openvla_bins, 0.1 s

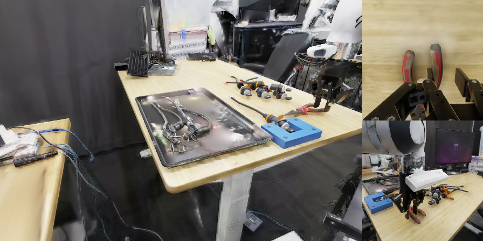R 498 -50 717, 2 88 48, 37 44 -82, 36. Camera 346, -3 -88 -48

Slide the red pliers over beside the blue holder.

128 129 129 128 128 128 104
